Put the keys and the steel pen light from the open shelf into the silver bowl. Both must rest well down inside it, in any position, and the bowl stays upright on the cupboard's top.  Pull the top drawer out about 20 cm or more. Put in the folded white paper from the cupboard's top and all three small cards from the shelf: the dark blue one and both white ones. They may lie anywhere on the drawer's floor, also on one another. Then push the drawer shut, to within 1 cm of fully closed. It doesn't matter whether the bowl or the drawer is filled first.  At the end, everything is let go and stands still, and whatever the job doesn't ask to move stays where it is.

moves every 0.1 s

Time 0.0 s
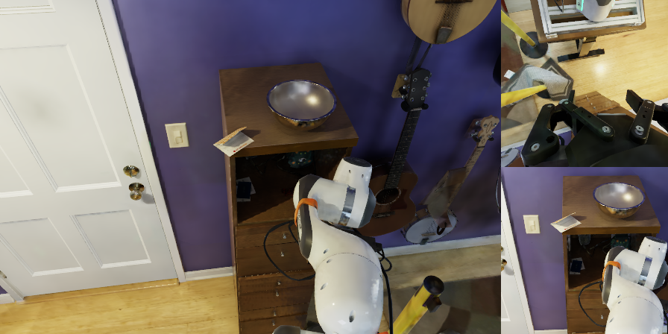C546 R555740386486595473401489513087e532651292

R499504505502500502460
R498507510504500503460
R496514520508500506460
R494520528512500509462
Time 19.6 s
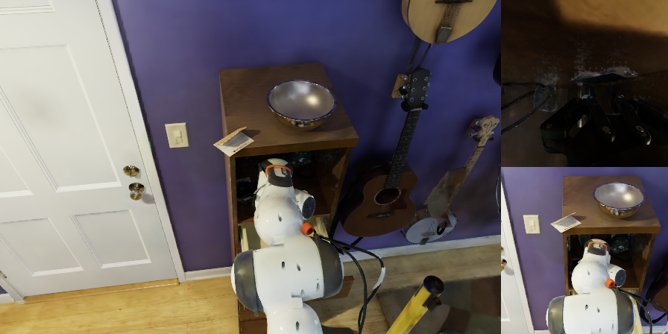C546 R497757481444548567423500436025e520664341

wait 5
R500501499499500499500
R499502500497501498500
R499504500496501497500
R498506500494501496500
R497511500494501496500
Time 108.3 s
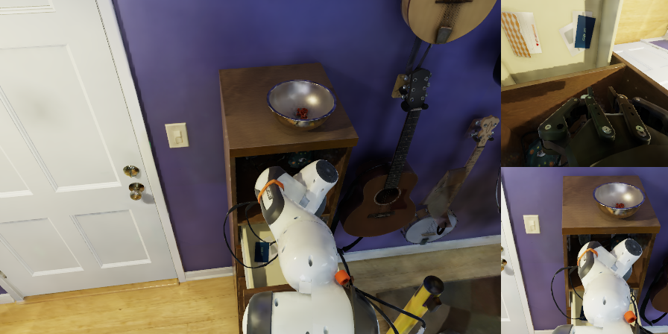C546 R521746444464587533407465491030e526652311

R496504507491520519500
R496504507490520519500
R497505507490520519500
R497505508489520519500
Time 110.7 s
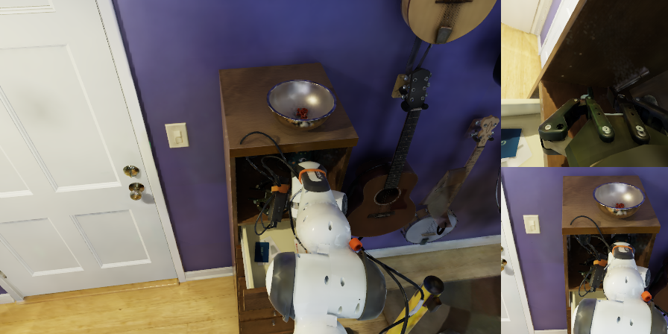C546 R503748465421539548519442579030e537660333

R488510523484508517500
R490510520486506515500
R492509516487505512500
R493508514488505511500
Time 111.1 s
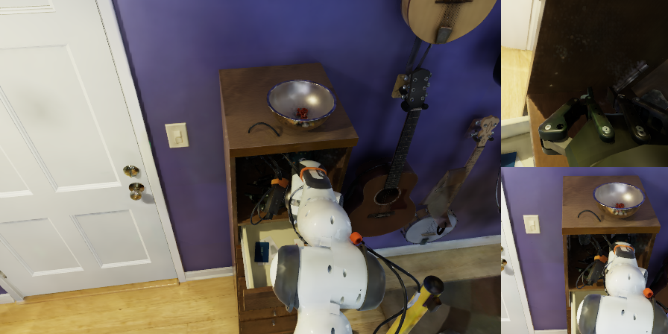C546 R500748470419533548530453583030e539663339

R493508512489504510500
R494508509490504508500
R494509509491503507500
R494509509491503507500
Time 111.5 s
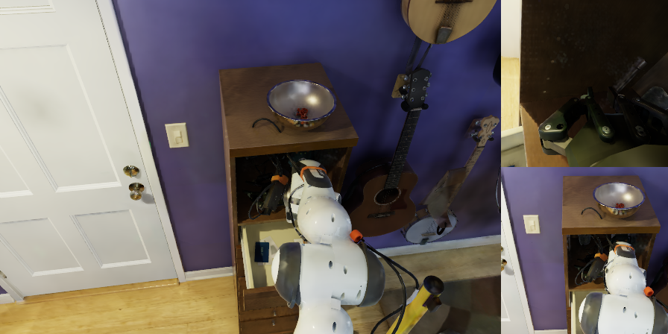C546 R499749473418530549535459584030e540664341

R494508508491503507500
R495508506492503506500
R497508503493502504500
R498508502494502503500
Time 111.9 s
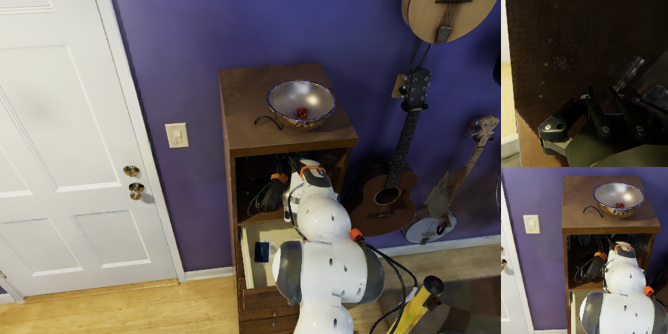C546 R498749474418529549538462585030e540666343

R499508501494501503500
R499508500494501502500
R499507500496501502500e497502504
R500506500497501501500
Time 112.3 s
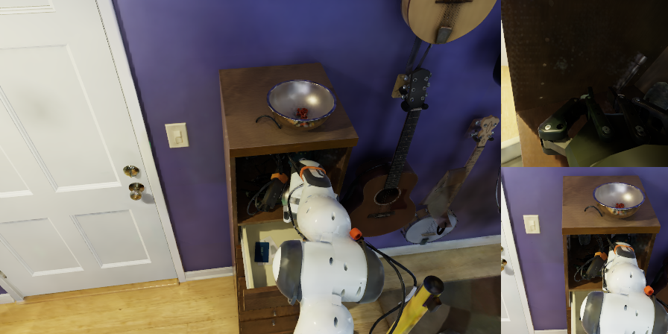C546 R497750474418529549539466586030e541666343

R500504500
hold
hold
R502498500
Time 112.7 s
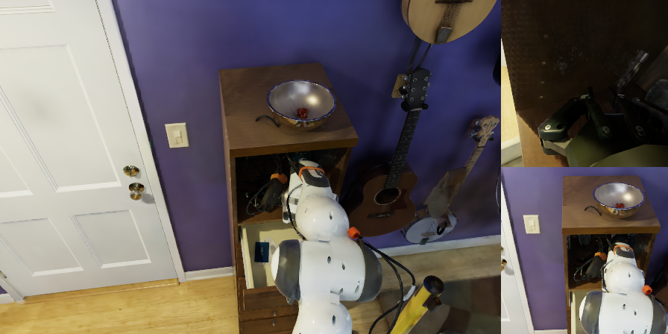C546 R497751475418529549540468586030e540666344

R501498500
hold
R500499498
R500499498
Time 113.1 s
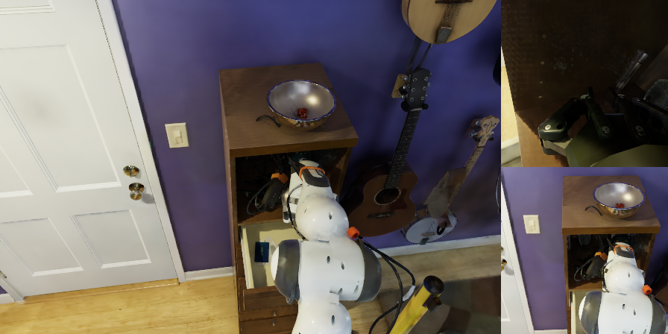C546 R497751475418529549540468586030e540666344

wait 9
R500501498
R500501498
Re486499501
Re472499503
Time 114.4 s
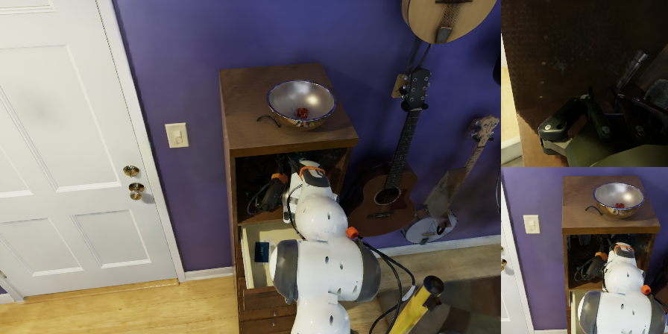C546 R498751474418529549540468586030e538666344

Re461499504
R496500500e454501505
R495501500e452504506
R497502500e450508508
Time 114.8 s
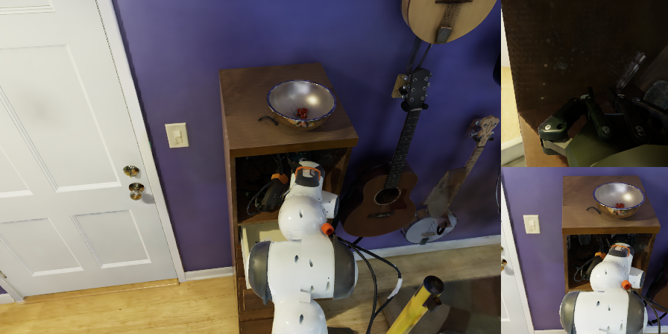C546 R497750474418529550540468586030e526666344

R499504502e449513510
R501504504e448517513
R500504505e448521513
R499501505e448523512
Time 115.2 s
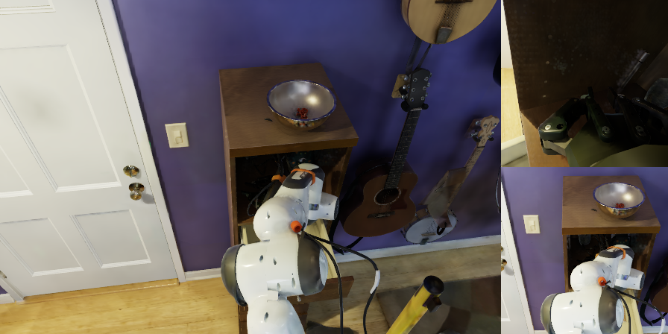C546 R498751473418529549541469586030e512669347

R498498504e449525510
R498496504e451527509
R499496503e453529508
R500497502e456532508
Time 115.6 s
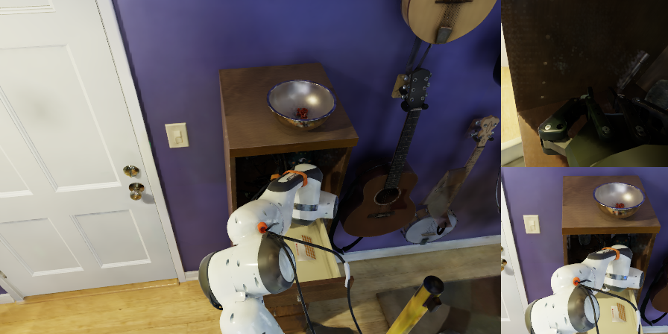C546 R497751474418529549540468586030e498677349

R501499501e459534508
Re461536508
Re464538508
R502500498e466539507
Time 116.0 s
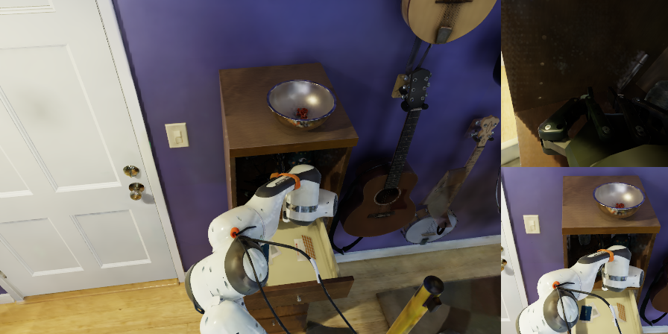C546 R497751475418529549539468586030e488685352

R502500497e468540506
R502500497e470542505
R501499497e473543505
R501500498e476545505
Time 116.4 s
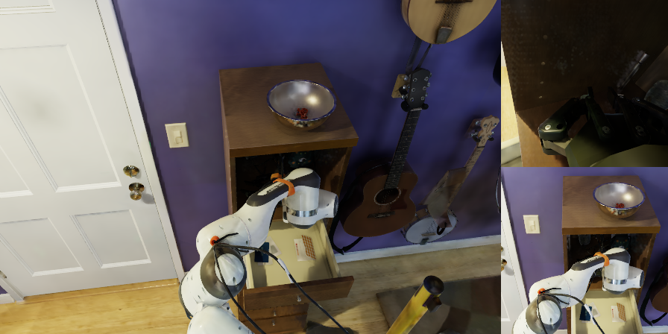C546 R497751475418529549540468586030e479699354

Re479547505
Re481549505
Re487538504
hold
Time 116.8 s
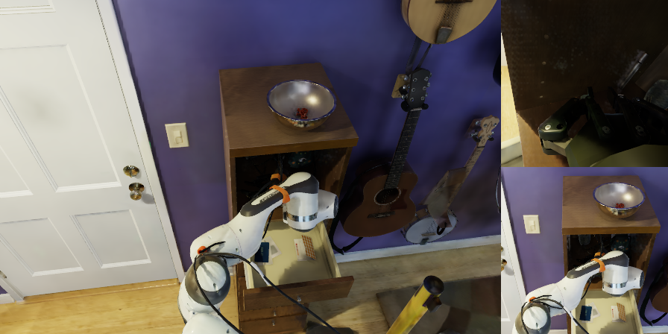C546 R497751474418530549540467586030e473711355

hold
R500496500
R500493500
R500494500
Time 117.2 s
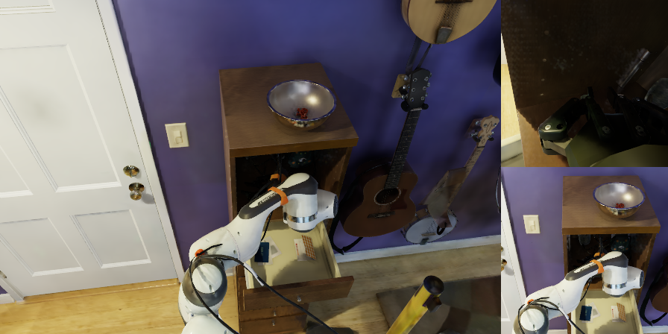C546 R497752474418531549539468586030e472714355

R499496500
R499497500
R499498500
R499498500
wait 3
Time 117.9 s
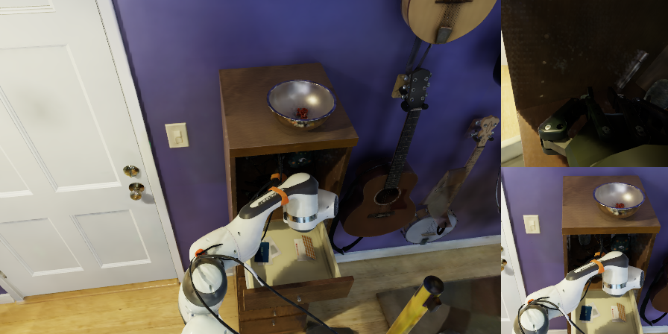C546 R497751474418530549540468586030e472714355

hold
hold
hold
hold
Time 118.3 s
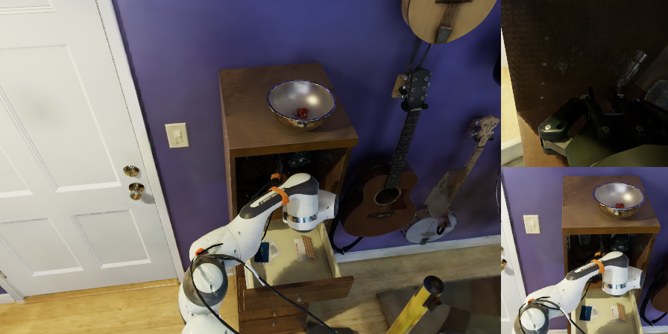C546 R497750474418529549540468586030e473713355

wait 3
R500500509499500497500
R499499516498500495500
R496497531496501492500
R496495544494502489500
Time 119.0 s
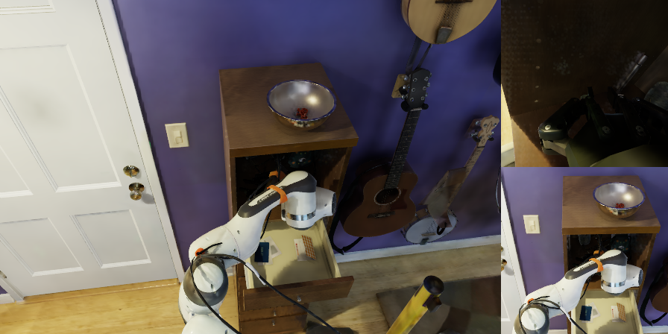C546 R496749478418530549540468586030e473713355

R498497539494502490500
R498499542493501489500
R500503545492500488500
R501507539493500488500
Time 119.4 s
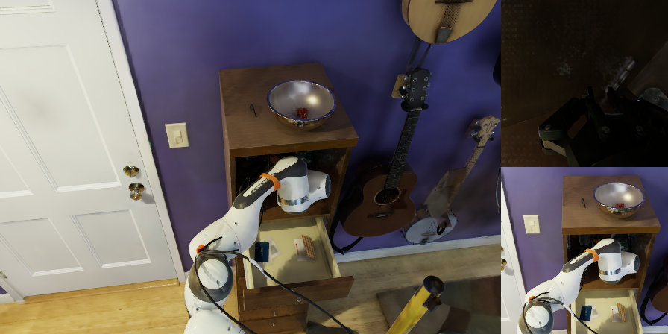C546 R494745488421536549539468586030e477713358

R501509542493498488500
R500512541493497489500
R500515535493497490500
R500517533494496491500
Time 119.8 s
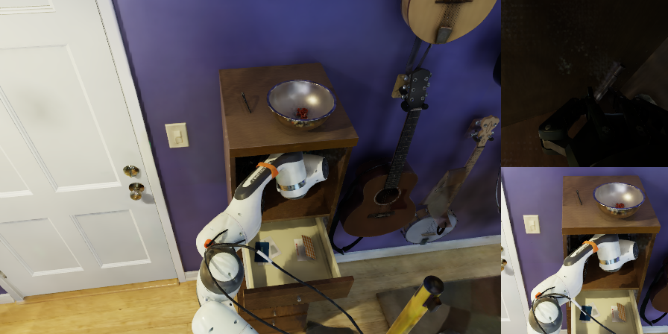C546 R493742497421540547536468588030e483714363

R500519530494496492500
R500520528494496492500
R499521525495496493500
R499522522495497494500
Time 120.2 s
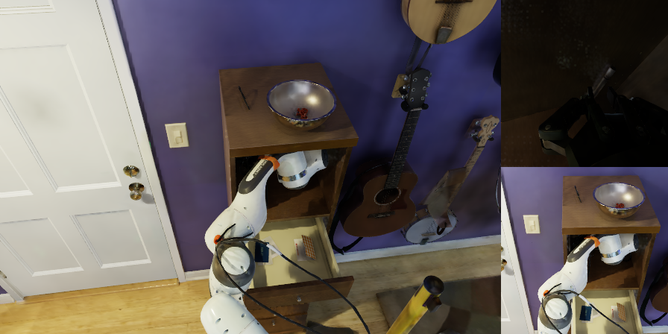C546 R493741504421543543531468589030e491715368

R499523519495497495500e526511515
R498523517495497496500e525510514
R498524516495497496500
R498522515495497496500
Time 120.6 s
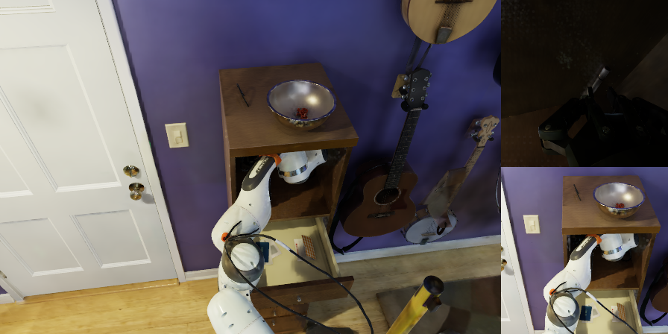C546 R493741507420543541529467590030e496716371

R498522513495498497500
R498523510495498497500
R498524507495499497500
R498525505495500497500
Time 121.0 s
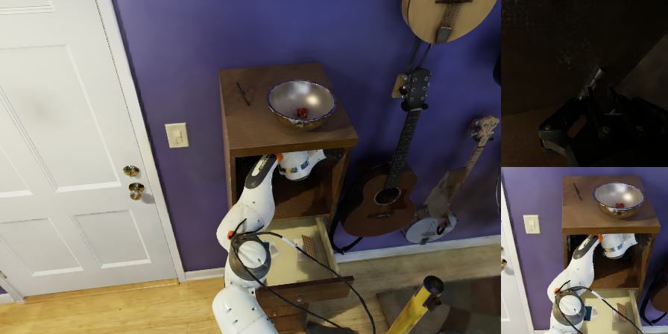C546 R493740510419544539526467591030e500716373

R498525504495500497500
R499525504495501497500
R499525504495501497500
R500523503496500497500
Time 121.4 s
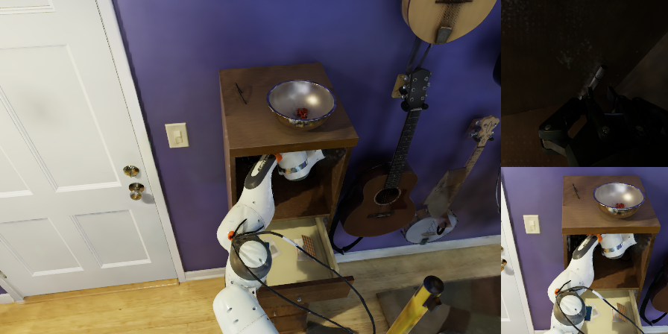C546 R492743510420545539527469591030e501717373

R500518502497500497500
R501510501
R501503501
R501498500
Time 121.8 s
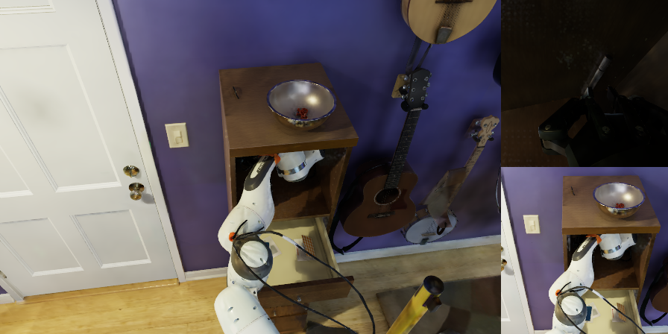C546 R492747511420547538526470592030e501719374

R501496500
R501497499
R500497499
R500498499
